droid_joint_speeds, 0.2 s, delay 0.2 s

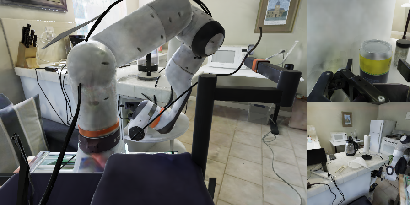R joints -71 61 32 -142 138 109 -32, 513 -82 -200, 98 1 -17, 1 -100 -3, 80. Camera -473 -164 239, 94 1 -35, 1 -100 0

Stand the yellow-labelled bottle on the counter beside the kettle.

[0.02, 0.01, -0.02, 0.02, -0.03, -0.01, 0.00, 0.09]
